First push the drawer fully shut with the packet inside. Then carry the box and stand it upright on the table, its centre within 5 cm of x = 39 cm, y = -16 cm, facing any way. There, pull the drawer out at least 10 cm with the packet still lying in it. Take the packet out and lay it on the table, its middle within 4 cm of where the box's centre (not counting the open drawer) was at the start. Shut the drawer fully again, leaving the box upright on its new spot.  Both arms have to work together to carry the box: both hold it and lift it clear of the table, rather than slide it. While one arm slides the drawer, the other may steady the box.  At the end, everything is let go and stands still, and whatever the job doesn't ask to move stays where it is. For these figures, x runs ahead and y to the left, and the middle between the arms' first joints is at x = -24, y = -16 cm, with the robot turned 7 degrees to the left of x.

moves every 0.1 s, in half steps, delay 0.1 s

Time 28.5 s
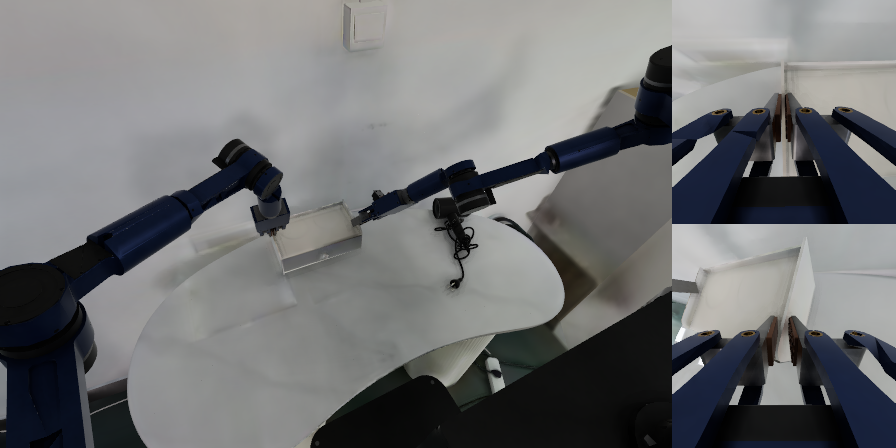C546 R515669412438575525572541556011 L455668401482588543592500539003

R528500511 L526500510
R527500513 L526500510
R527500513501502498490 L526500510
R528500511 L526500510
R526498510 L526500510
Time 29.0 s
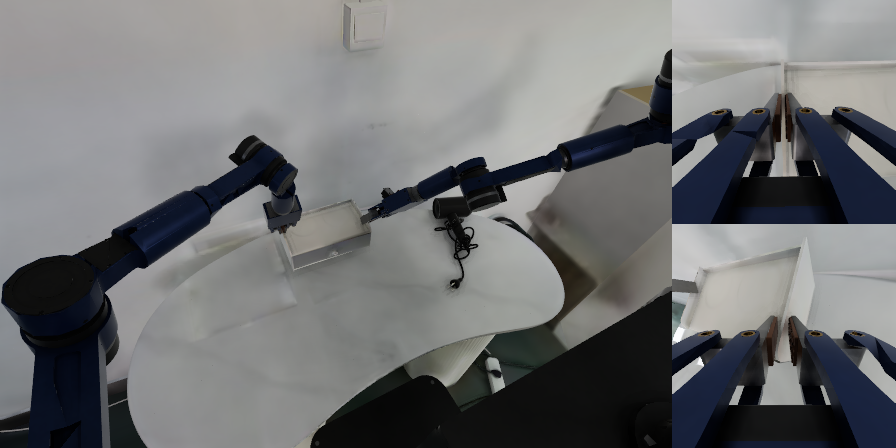C546 R522669414439575525572541556011 L461668403482588543592500538003

R525500512 L526502510
R525502512 L528502511
R528502511 L528502511
R528502511 L528502511500502500497
R524502509 L523502508
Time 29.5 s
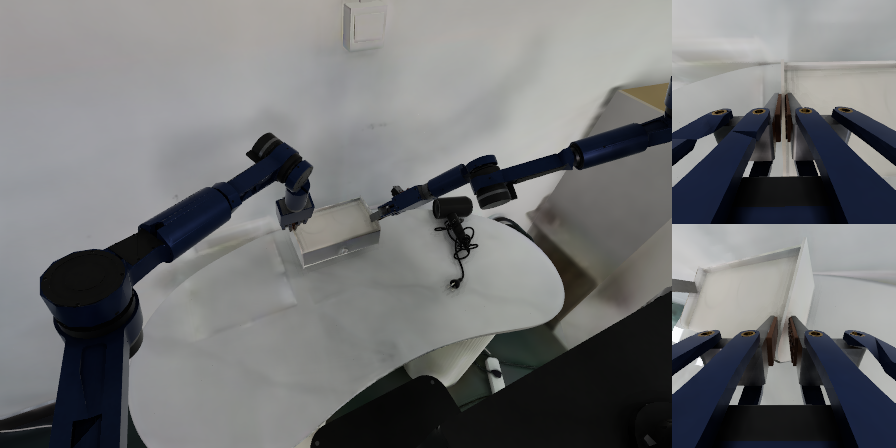C546 R529669417439575526573540556011 L468668406482588543592500538003

R522508510 L521508507
R522514510 L520514509
R523516508 L523516508
R523516508 L523516508
R517520506 L517522506
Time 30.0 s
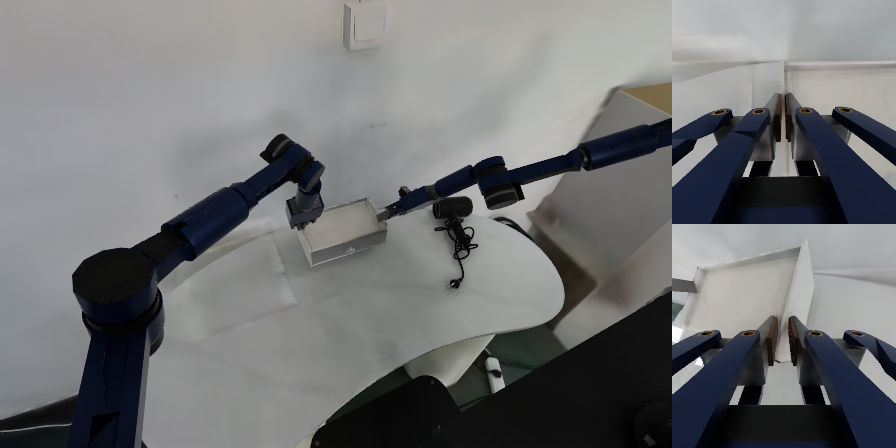C546 R534672419439575526573540556011 L474670409482588543593500538003

R513526506 L512526503
R509524504 L508524502
R506516501 L505518503
R504512502 L505512503
R504512502 L504512502
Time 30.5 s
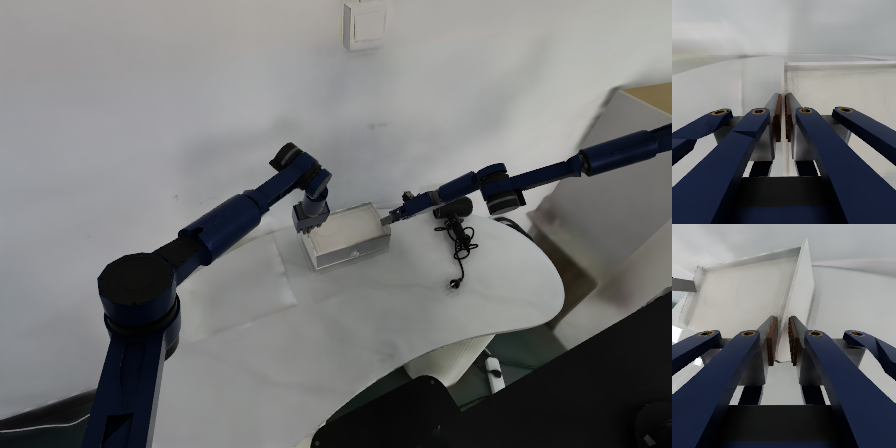C546 R537677420439575526573540556011 L477675410482588543593500537003

R504512502 L504512502
R502506501500500500533 L502506501500500500533
R500502500500500500533 L500502500500500500533
R502500501500502500529 L498500499501500498527
R502500501500502500510 L500500500501500498508
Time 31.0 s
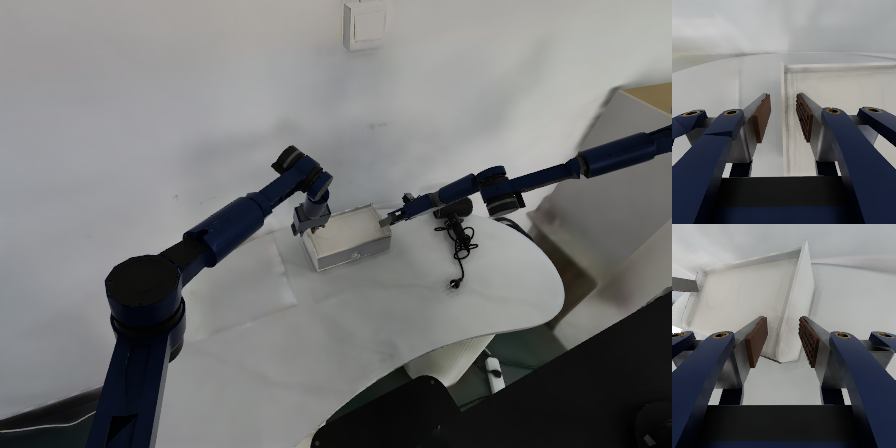C546 R538678420439575526573540556038 L477677410483588544593500537031

hold
hold
hold
R505498489498500499500 L502494496500500500520
R508496477495500497500 L503488495500500500520
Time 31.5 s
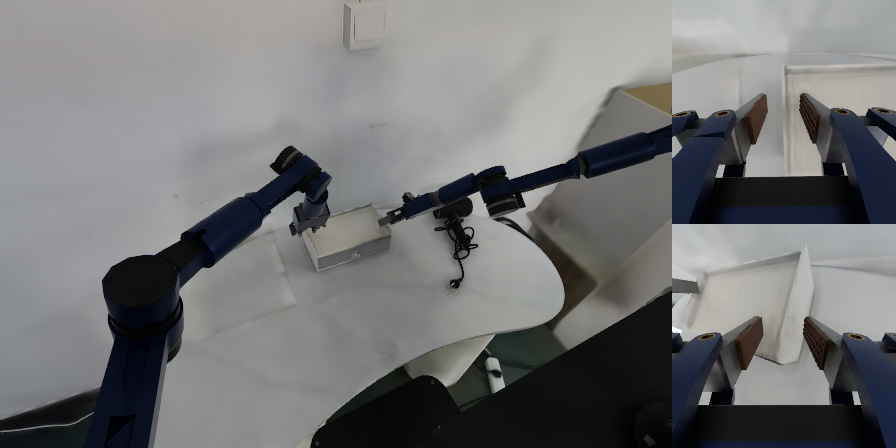C546 R537678420439575526573541555043 L477677410483588544593500537038

R510494474495500497500 L503486495500500500514
R510492474495500497500 L503486495
R508496484 L502490496
R507496485496500500500 L502490496500500500520
R508496482494500499500 L502488496500500500520
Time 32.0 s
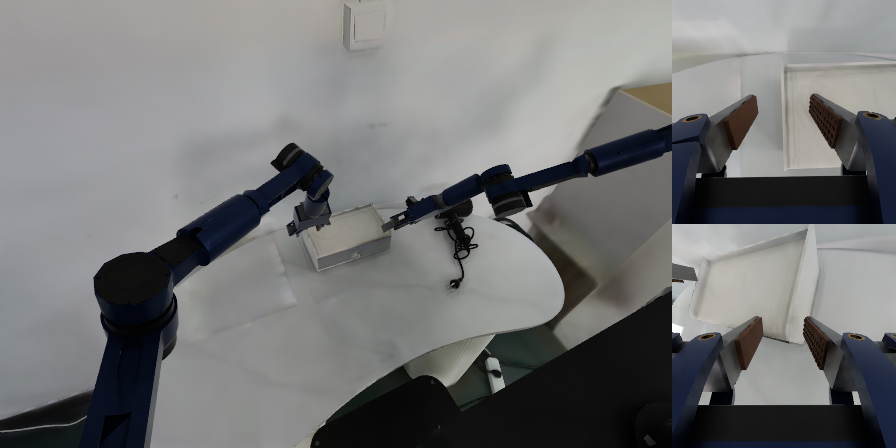C546 R539677414440577522573541554043 L478675408483588544593500537055

R508494482 L502488496500500500515
R506494483496500498500 L500490496
R508496484 L502490496
R507496485496500498500 L502490496
R504488486499504493500 L502488496
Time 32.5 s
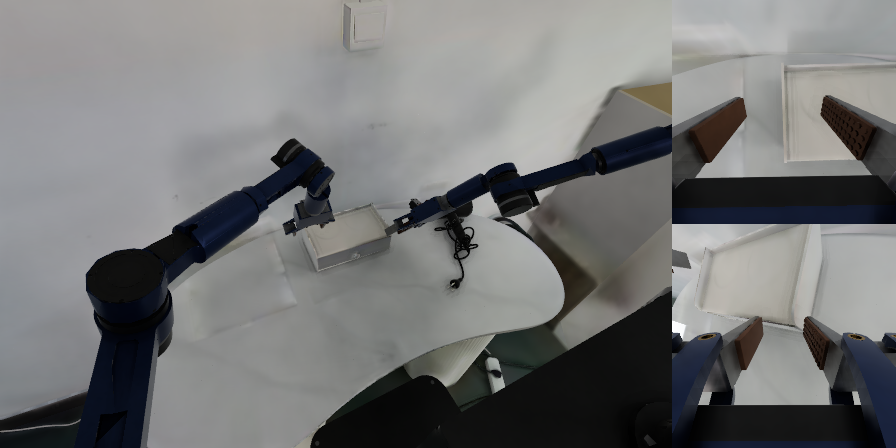C546 R542676409441579519574543552043 L478672407483588543593500537074

R502478486505506489500 L503484495
R500474485508506488500 L503482493
R500476485506506487500 L503482495
R499476484505504489500 L503484495
R496486489 L502492496
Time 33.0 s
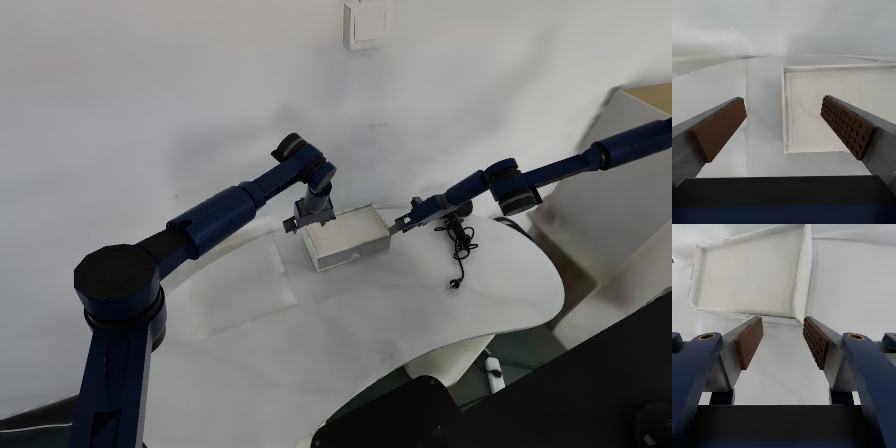C546 R543671406451584525581532549043 L479668405483588543593500537074

R497494497
hold
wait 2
R494508499500502500500
R478526494502506496500
R458544487505508494500
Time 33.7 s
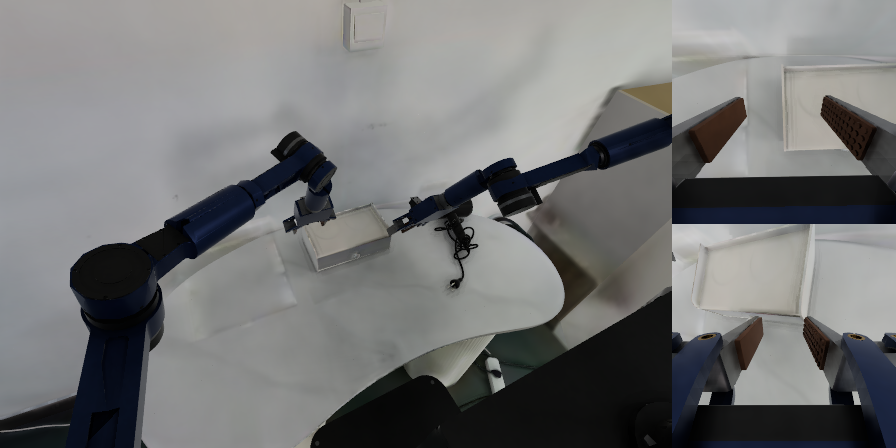C546 R542671405453584527582531548043 L479667405483588543593500537074

R437558473507510494500
R424560460508512497500
R417554446509512500500
R419544441509512504500
R431530444506508505500
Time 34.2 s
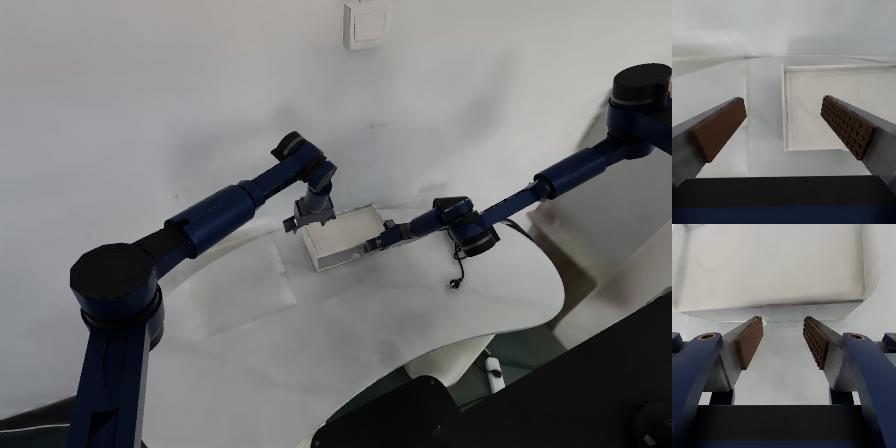C546 R527683399459583538588525540043 L479667405483588543593500537074

R457516458503504503500
R482506481
R495502496
hold
hold
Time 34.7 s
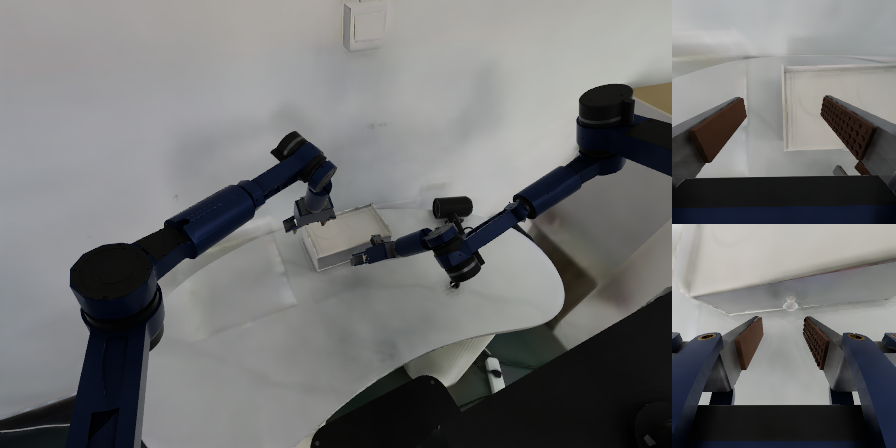C546 R517687391459581542589526537043 L479667405483588543593500537074

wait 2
R498506510500502500493
R495512520500502500493
R495514524500502500492
R497512521
R498510514
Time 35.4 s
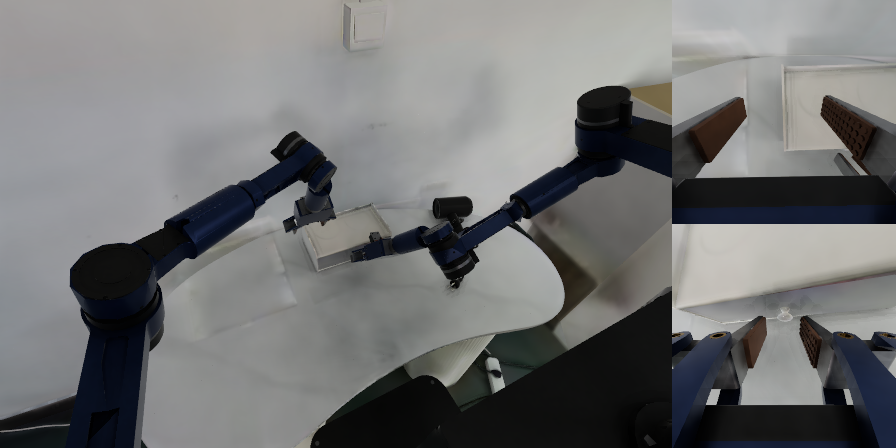C546 R517689395459581543590526535035 L479667405483588543593500537074

R497510512
R497506507500500500493
R499500502500500500493
R500500500500500500487
R500500500500500500487
